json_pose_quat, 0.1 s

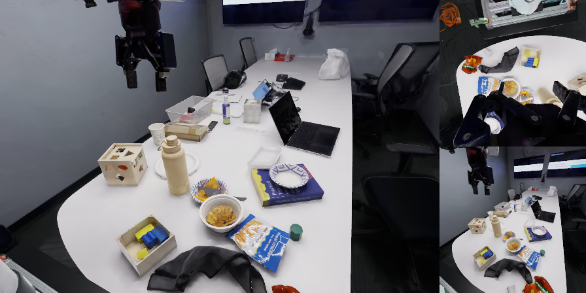R 362 -87 515, -23 -2 -97, 15 99 -5, 88. Camera 27 -415 645, 76 38 -53, 42 -91 -5
{"arm": {"position": [0.362, -0.087, 0.515], "rotation": [0.112, -0.079, -0.990, 0.017], "gripper": 0.088}}

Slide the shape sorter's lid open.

{"arm": {"position": [0.366, -0.075, 0.508], "rotation": [0.109, -0.072, -0.991, 0.017], "gripper": 0.048}}
